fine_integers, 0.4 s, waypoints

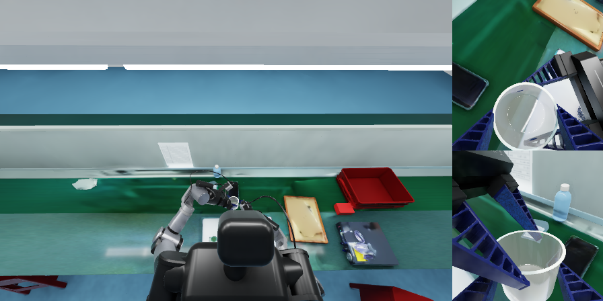R 400 -27 149, 71 65 -26, 68 -74 1, 65. L 404 -27 174, 18 -72 -68, -85 -46 26, 71. Camera -73 32 1230, 64 -1 -76, -1 -100 1
39977,-2737,14944,-20451,-8009,-15732,6471,40354,-2680,17362,21530,-11231,7070,7124

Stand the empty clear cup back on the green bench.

39962,-2713,14911,-20389,-7972,-15775,8400,40406,-2648,17348,21628,-11238,7209,6832
